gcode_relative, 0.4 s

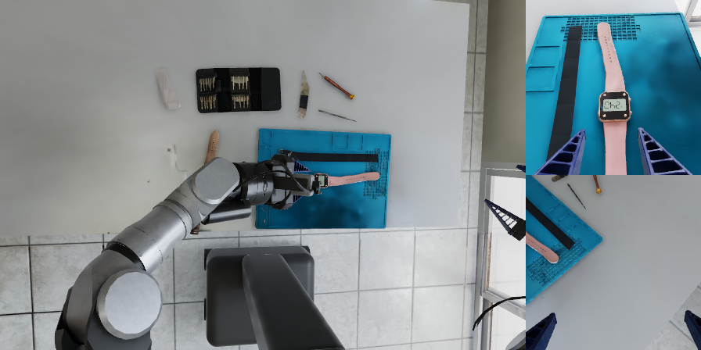R 383 -426 198, 52 52 -67, 71 -71 0, 103. L 382 -23 56, -2 -85 -53, -100 3 -1, 45. Camera 452 208 846, -7 -16 -99, 1 -99 16

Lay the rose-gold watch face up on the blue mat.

T2 G91 G1 X-5.4 Y27.8 Z18.0 A1.4 B0.1 C4.0 S46.4
